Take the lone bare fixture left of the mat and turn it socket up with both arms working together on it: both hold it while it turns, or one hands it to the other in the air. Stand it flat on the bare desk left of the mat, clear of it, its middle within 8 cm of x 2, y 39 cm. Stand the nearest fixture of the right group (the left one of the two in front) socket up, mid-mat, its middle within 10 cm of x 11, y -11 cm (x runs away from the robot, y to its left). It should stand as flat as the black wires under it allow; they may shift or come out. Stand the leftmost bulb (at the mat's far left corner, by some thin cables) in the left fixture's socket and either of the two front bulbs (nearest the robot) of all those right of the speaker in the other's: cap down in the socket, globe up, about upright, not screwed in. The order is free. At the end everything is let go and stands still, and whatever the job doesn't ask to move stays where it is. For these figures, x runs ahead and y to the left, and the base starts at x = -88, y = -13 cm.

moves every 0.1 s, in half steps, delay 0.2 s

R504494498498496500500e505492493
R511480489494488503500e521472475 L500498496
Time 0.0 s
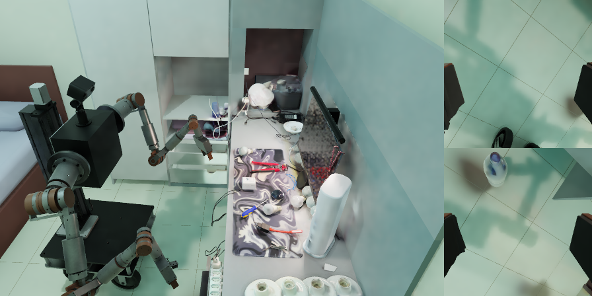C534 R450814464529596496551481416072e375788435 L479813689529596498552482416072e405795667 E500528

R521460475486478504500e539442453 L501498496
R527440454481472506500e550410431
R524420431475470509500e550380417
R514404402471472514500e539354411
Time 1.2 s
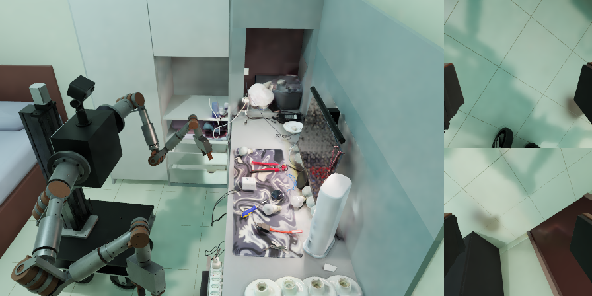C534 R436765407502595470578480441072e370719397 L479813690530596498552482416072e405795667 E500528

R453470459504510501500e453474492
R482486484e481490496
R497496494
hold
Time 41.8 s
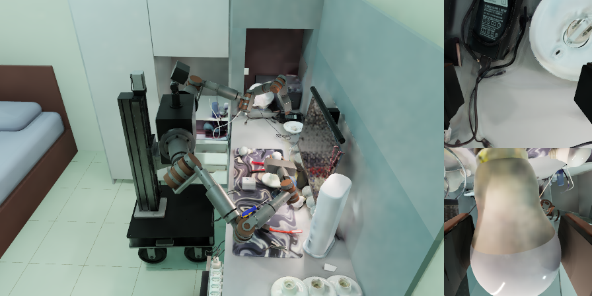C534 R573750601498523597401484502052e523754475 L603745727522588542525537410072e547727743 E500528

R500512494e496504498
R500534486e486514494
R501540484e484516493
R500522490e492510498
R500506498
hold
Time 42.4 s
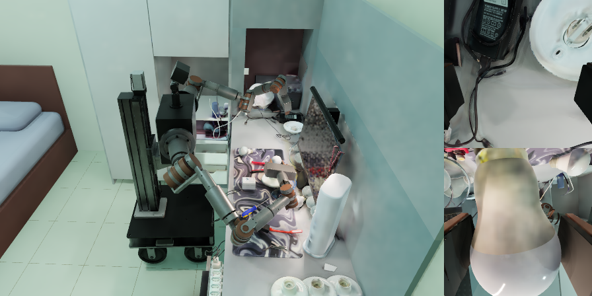C534 R573755598499523597401484502052e521756475 L603745727522588542525537410072e547727743 E500528

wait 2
R500514498e498506502
R500542496e490522504
R500548496e488526506
R498526498e494514504
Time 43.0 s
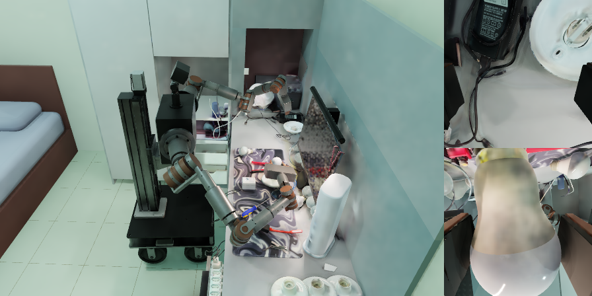C534 R573759598499523597401485502052e520757475 L603745727522588542525537410072e547727743 E500528

R500506500
hold
hold
hold
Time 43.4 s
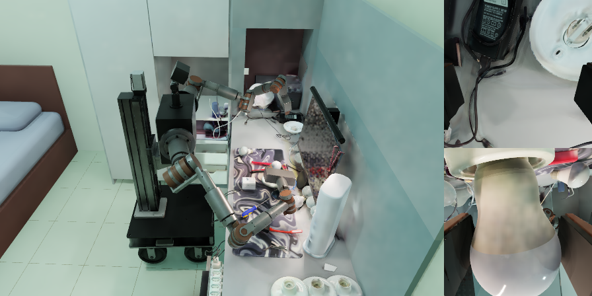C534 R573762598499523597401484503052e519760475 L603745727522588542525537410072e547727743 E500528

R500502500498500498520 L500500500500500500472
R500500500498500498520 L500500500500500500472
R500500500500500500507 L500500500500500500490
hold
hold
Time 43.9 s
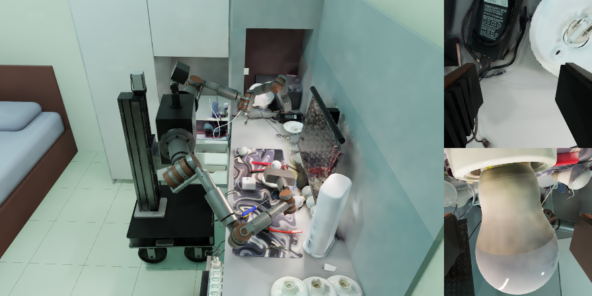C534 R574762598499523597401484503072e519760475 L603745727522588542525537410046e547727743 E500528

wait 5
R501496476e493488484
R501486420e476456447
R502474382e461430425
R504476402e466440441
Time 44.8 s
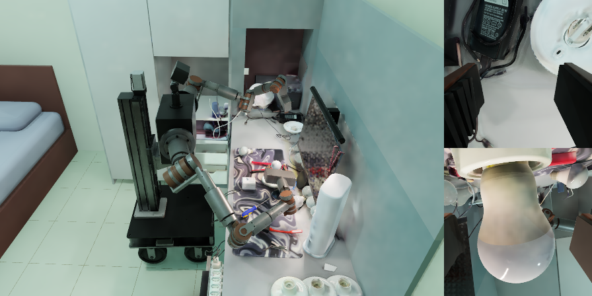C534 R573760591498522597401485501072e517756471 L603745728521588542525537410045e547727743 E500528

R502490456e485472475
R500500490
hold
hold
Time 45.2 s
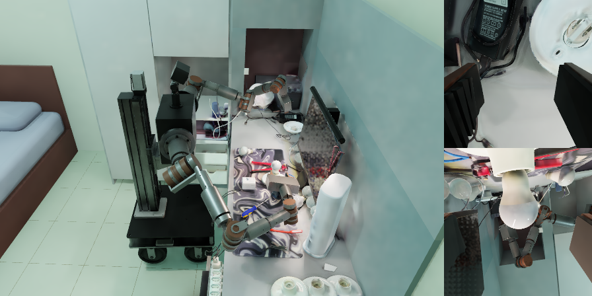C534 R574757578499523597401485503072e512748463 L603745727522588542525537410045e547728743 E500528

hold
L506502498496500500500e500502498
L518504495486500502500e498502492
L534510491476500503500e499502484
L544520487468498505500e497502476
L545530483464500507500e495504470
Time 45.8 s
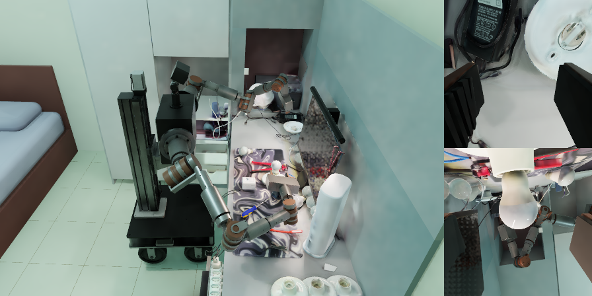C534 R574757578499523597401485503072e512748463 L608746727521592534524529407045e547728741 E500528

L541540479464502509500e495504468
L533546477468502509500e495504470
L521542477476502507500e495504476
L511528482486502506500e497502484
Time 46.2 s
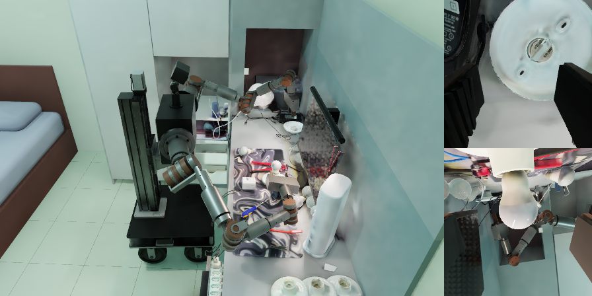C534 R574757578499523597401485503072e512748463 L617754723516598509523506403045e546728736 E500528

L502510492e498500492
L500500498
hold
hold
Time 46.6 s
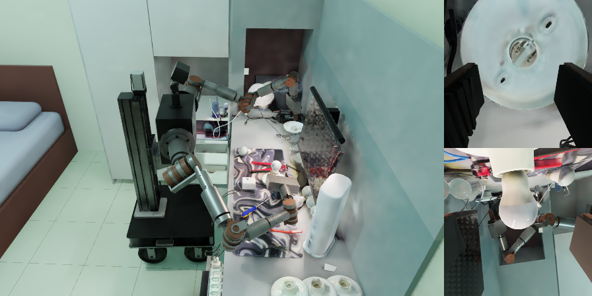C534 R574757578499523597401485503072e512748463 L618757721513599503522500402045e546729733 E500528

hold
L508536496e498518498
L522602493500500502500e492546496
L518618495e490550496
L504562498e494526498
L500516500
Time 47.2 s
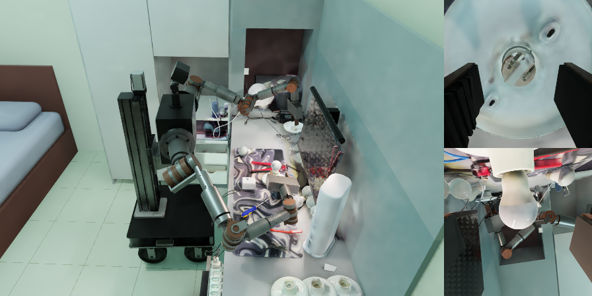C534 R574757578499523597401485503072e512748463 L621773720512599503522500402045e545733732 E500528

hold
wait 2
L500500500498500502493
L500500500498500502493
L500498500500500500486
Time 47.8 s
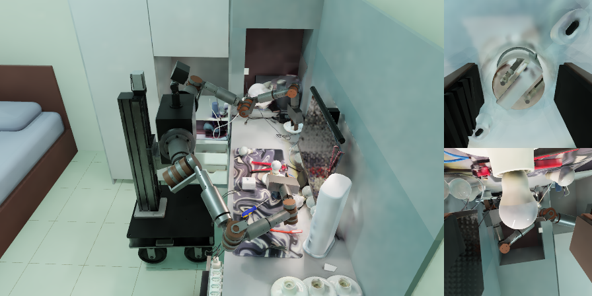C534 R574757578499523597401485503072e512748463 L621775720512599503522500402041e544736732 E500528

L500500500500500500486
L500502500500500500486
L500500500500500500493
L500500500500500500493
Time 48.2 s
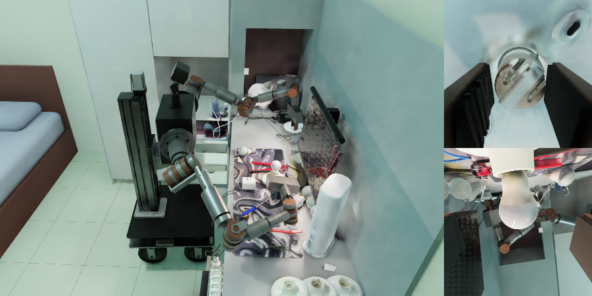C534 R574757578499523597401485503072e512748463 L621774720512599503522500402032e544736732 E500528

L500500500500500500493
hold
hold
hold
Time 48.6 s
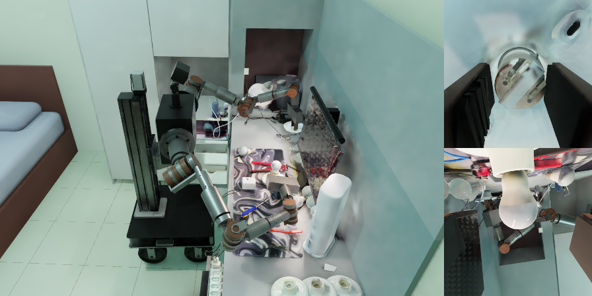C534 R574757578499523597401485503072e512748463 L621774720512599502522500402032e544736732 E500528

L492496488490496504490e500498500
L473480457466486511490e500496502
L454452424441478518490e500494502
L445422410427478524490e500490502
L445400416425484526490e500488502
L452402440437490522490e500488502
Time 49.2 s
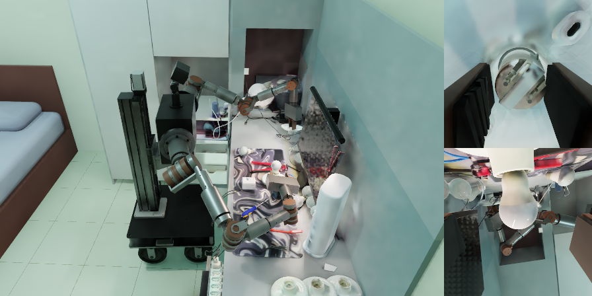C534 R574757578499523597401485503072e512748463 L612766706501594466537468413032e544735733 E500528

L469430467462494513490e500494500
L488472488486498506490e500498500
L498494498
hold
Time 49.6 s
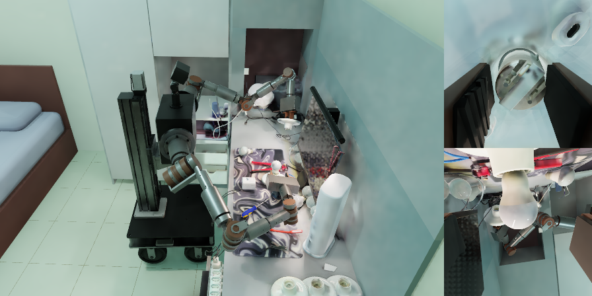C534 R574757578499523597401485503072e512748463 L605751697494579439545448428032e544733733 E500528

hold
hold
L496498490494500502490e498504498
L485488463480502507490e496510490
L468474433459504517490e493514480
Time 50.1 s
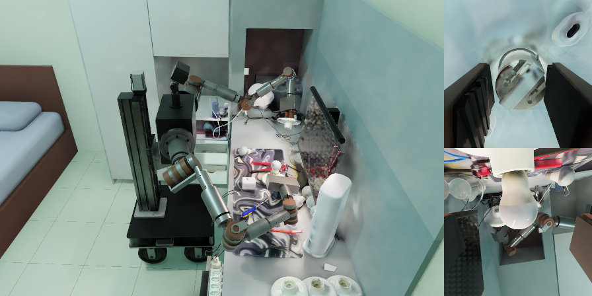C534 R574757578499523597401485503072e512748463 L605750697494578438546447429032e544734732 E500528

L455454410443506526490e489518470
L445432404433510534490e487520466
L443412414427512536490e483522459
L444398434423512537490e481524455
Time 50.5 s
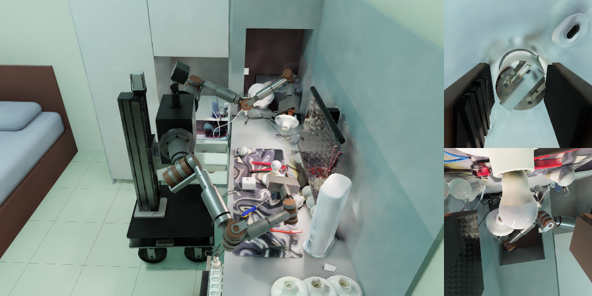C534 R574757578499523597401485503072e512748463 L596740680479546414554432450032e542737727 E500528

L451394458425514538490e479524455
L461400483431514534490e481518459
L470414503441514526490e481516463
L480438511453510520490e487512474
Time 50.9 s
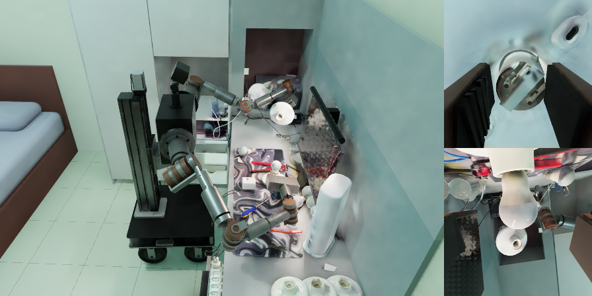C534 R574757578499523597401485503072e512748463 L586718670465488407570431483032e539741719 E500528

L490466512474506513490e491508482
L496488504490502504490e496502494
hold
hold
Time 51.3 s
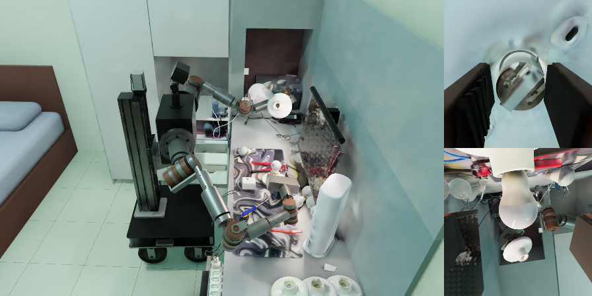C534 R574757578499523597401485503072e512748463 L583710672463464414576435494032e536743715 E500528

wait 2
R503486518502498492500e512506512
R512452568507492474500e543520543
R512412620511486456500e575528580
R505378648514482446500e593520605
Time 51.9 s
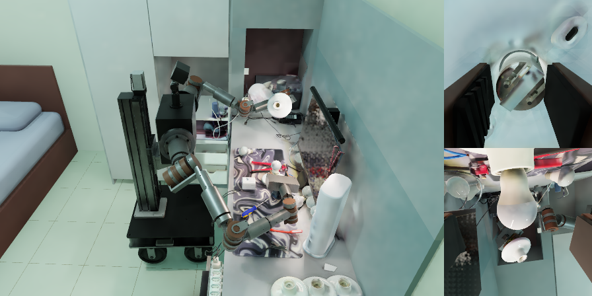C534 R575754584499522598400493500072e517750468 L583710671463464414576435494032e536743714 E500528

R492376642514482448500e587504605
R487408598509488462500e560494574
R493460540505496484500e523496531
R498490508
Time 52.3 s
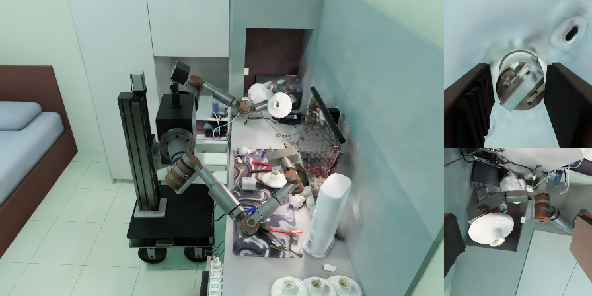C534 R574732611493515599404528489072e530753483 L583710672463464414576435494032e536743715 E500528

hold
hold
hold
R507490522502502494500e511500518
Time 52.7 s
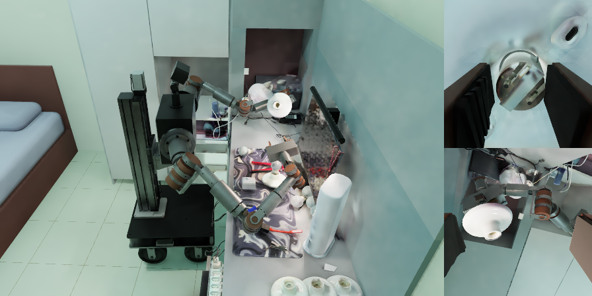C534 R574731612494514599405529490072e534752489 L583710672463464414576435494032e536743715 E500528

R519460577509506478500e534502559
R523420635517508461500e554500606
R509390664522508451500e560492634
R489386654521506453500e550484628
R481416603515504468500e529486589
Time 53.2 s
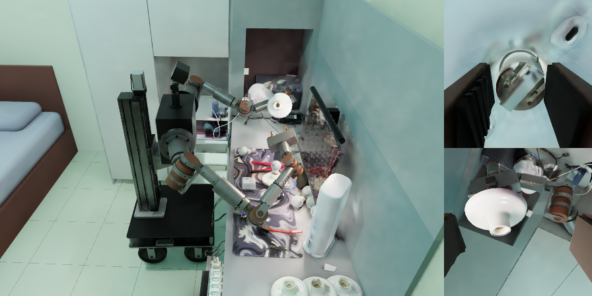C534 R578717635503504600415553501072e540752502 L583710671463464414576435494032e536743714 E500528

R487464544506500488500e511492536
R496492508
hold
hold
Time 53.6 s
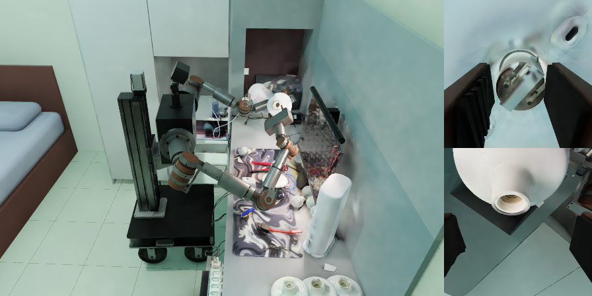C534 R576706649504496600423564505072e546750517 L583710672463464414576435494032e536743715 E500528

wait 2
R505498524e507490518
R513492579500500504500e520466559
R516488619498498504500e529444589
R507492600496498500500e522448577
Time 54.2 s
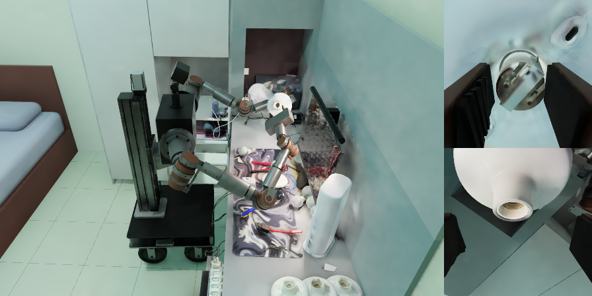C534 R578706655505497600422562506072e547747521 L583710671463464414576435494032e536743715 E500528

R499494546e509474534
R500498510
hold
hold
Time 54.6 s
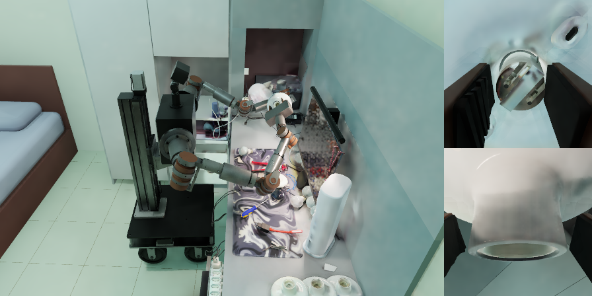C534 R579704668504498600422563504072e550740531 L583710672463464414576435494032e536743715 E500528

hold
R500500500500500500493
R500500500500500500493
R500500500500500500486
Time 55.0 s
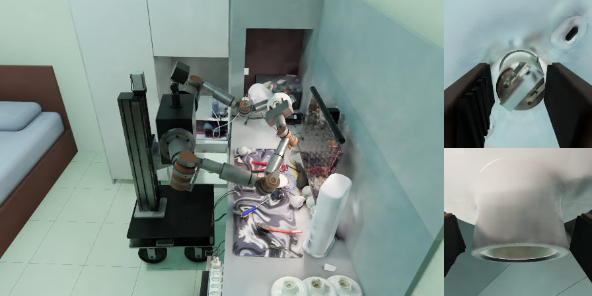C534 R579704668504498600422563504068e550740531 L583710672463464414576435494032e536743715 E500528

R500500500500500500486
R500500500500500500486
R500500500500500500486
R500500500500500500486
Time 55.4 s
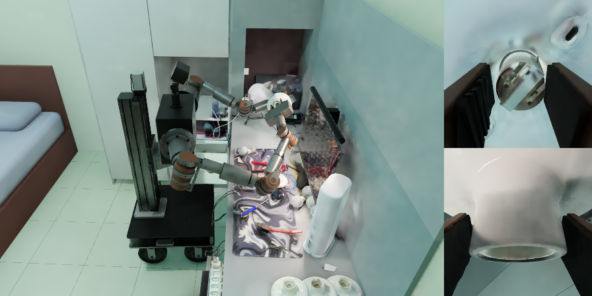C534 R579705668503498600422563504052e550740531 L583710672464464414576436495032e536743715 E500528

R500502500500500500493
R500500500500500500493
R500500500500500500493
hold
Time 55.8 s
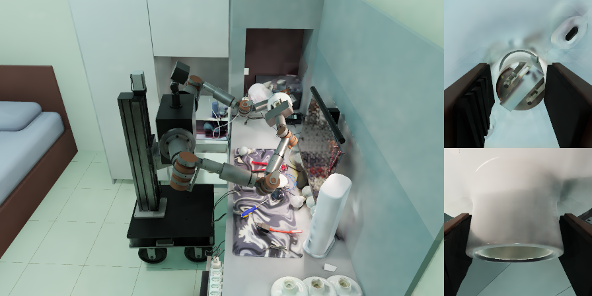C534 R579705668503498600422563504052e550740531 L583710672464464414576436495032e536743715 E500528

hold
hold
L500502500500500500514
L500502500500500500513
L500500500500500500505
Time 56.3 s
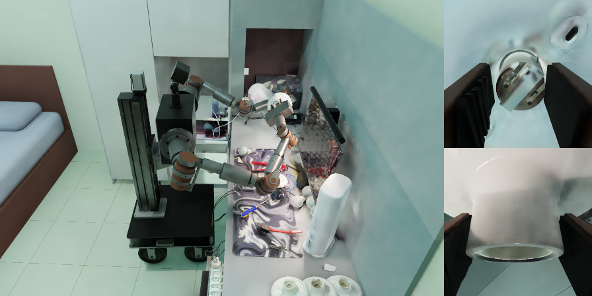C534 R579705668503498600422563504052e550740531 L583710672464464414576435495039e536743715 E500528

hold
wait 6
L511512522e511498526
L531530569e527490577
L535532583e529488589
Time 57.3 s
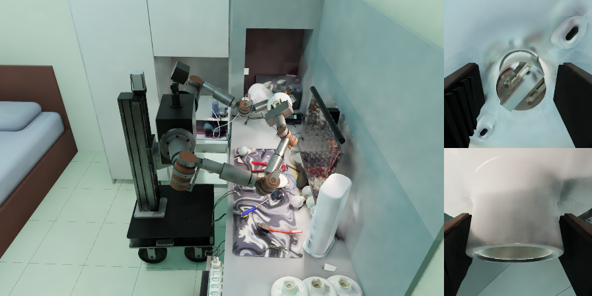C534 R579705668504498600422563504052e550740531 L584711673463464414576435495044e537742718 E500528

L518514547e514492549
L504502510
hold
hold
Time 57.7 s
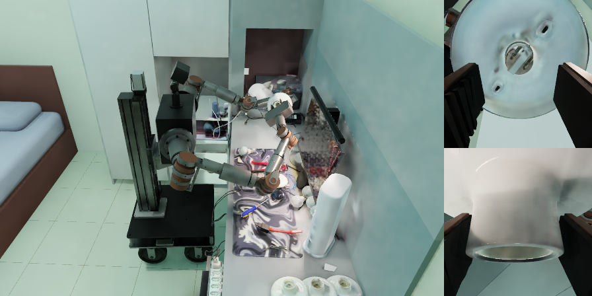C534 R579705668504498600422563504052e550740530 L588715684464464414576435495044e540741728 E500528

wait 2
R466552497489488516490e499502486
R399644478466466547490e496504458
R387660464460464555490e496504452
R447578476479484527490e497502476
R492516494496498504490
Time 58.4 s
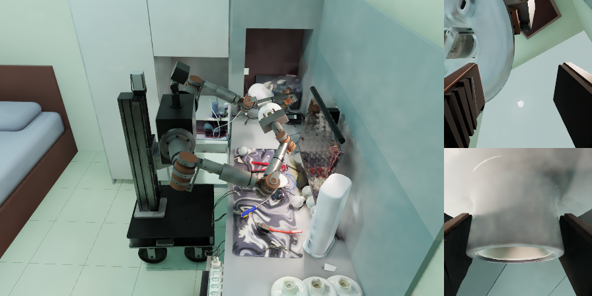C534 R563728664483516597410538478052e550741526 L588715684464464414576435495044e540741728 E500528

hold
hold
hold
R500504510498500502490e502500512
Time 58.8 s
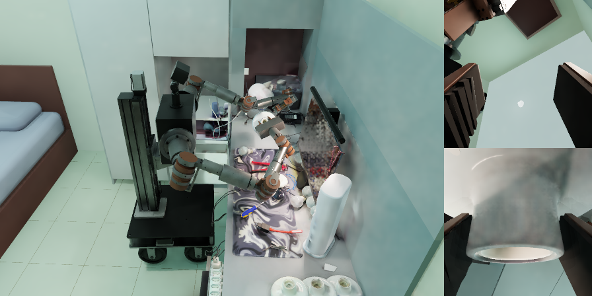C534 R562729663482517597410536477052e549741526 L588715684464464414576435495044e540741728 E500528

R499522534490500506490e505496538
R498544564478500509490e505488574
R495564590468500511490e504480608
R487578606460502515490e496474630
R478590609453508517490e485466644
